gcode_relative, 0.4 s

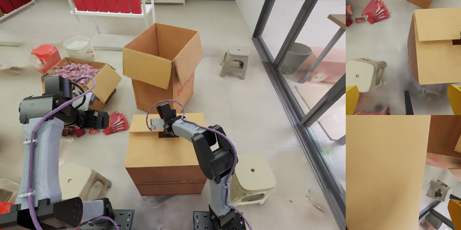R 450 -14 89, 66 7 -75, 74 6 66, 93. L 277 270 315, 50 -1 -87, 0 -100 1, 93. Camera -104 -51 815, 64 2 -77, 2 -100 -1

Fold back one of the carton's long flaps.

T1 G91 G1 X65.6 Y0.9 Z57.2 A7.1 B-0.7 C6.5 S93.0
